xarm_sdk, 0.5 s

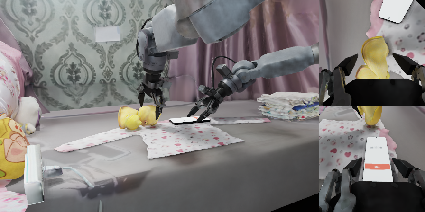R 555 231 17, 13 77 -63, 99 -17 0, 86. L 571 417 60, 38 -5 -92, -90 -24 -36, 97. Camera -248 770 263, 88 -43 -20, -44 -90 -1
right.set_servo_cartesian([555.5, 230.8, 16.7, 179.7, -51.1, 80.6])
right.set_gripper_position(744)
left.set_servo_cartesian([571.1, 417.4, 60.5, -159.0, -7.9, -77.9])
left.set_gripper_position(840)

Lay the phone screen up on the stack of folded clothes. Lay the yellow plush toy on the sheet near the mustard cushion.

right.set_servo_cartesian([555.9, 234.1, 13.2, 179.9, -50.9, 80.8])
right.set_gripper_position(389)
left.set_servo_cartesian([578.5, 419.4, 39.9, -158.8, -7.5, -77.7])
left.set_gripper_position(491)
